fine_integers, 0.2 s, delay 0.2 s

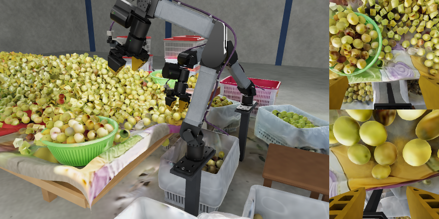R 218 118 444, 8 23 -97, -44 -87 -24, 51. L 271 396 670, 47 0 -88, 0 -100 0, 93. Camera -302 1019 823, 51 -79 -34, -84 -54 0
21782,11751,44446,-28214,6651,-377,5094,27090,39622,67040,-30482,-52,-7596,9300

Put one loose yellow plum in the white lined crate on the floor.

21626,11682,43936,-28405,6801,-554,4974,27089,39621,67042,-30482,-51,-7597,9300
